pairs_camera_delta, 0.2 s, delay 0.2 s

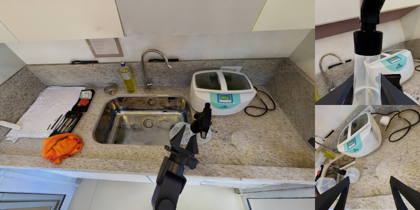R 456 115 336, -19 -39 90, 83 42 36, 69. L 108 87 410, 42 -87 26, 90 43 0, 37. Camera 596, -7 -62 -78

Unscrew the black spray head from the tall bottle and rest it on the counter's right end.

R: position x=-52 y=-20 z=-11 rotation rx=+1.8 ry=-5.8 rz=-2.3 grip=+1 | L: position x=+0 y=-25 z=-2 rotation rx=+6.7 ry=-5.0 rz=+3.0 grip=-37
